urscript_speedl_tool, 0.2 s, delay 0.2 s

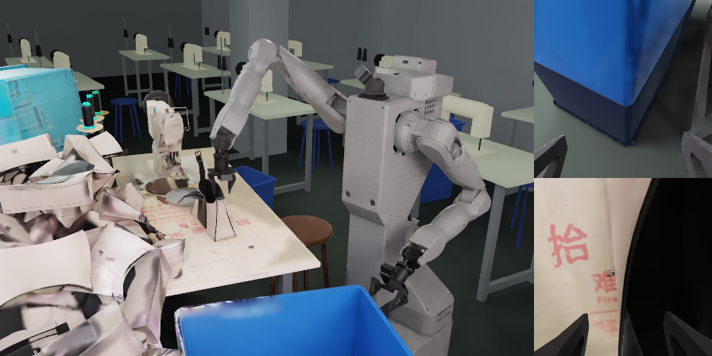R -181 741 1872, -1 100 -2, -96 -1 -28, 57. L 398 1012 1499, -63 54 -56, -66 0 75, 89. Base. Head -46 48. Camera 879, 0 34 94, 100 0 0

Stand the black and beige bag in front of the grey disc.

speedl(in_tool([-0.012, -0.013, 0.046, 0.03, -0.03, 0.01]), a=5) # right
rq_move(218) # right
speedl(in_tool([0.000, 0.000, 0.000, 0.00, 0.00, 0.00]), a=5) # left
rq_move(2) # left
set_base([0.000, 0.000, 0.00])
set_head([0.00, 0.00])
